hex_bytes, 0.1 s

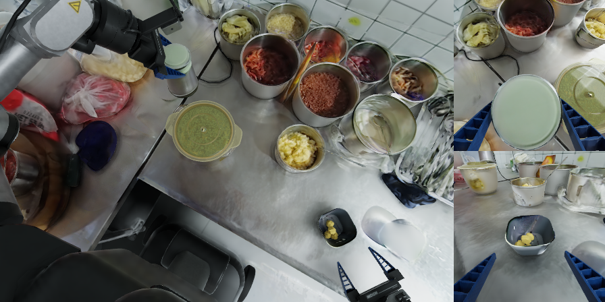R 376 771 -145, -36 36 86, 92 0 39, 100. L -137 593 389, 57 81 15, 31 -4 -95, 85. Camera 839, 0 97 23, 100 0 0

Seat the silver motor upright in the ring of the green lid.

80080080080080080000185C8967928237DE8028E8
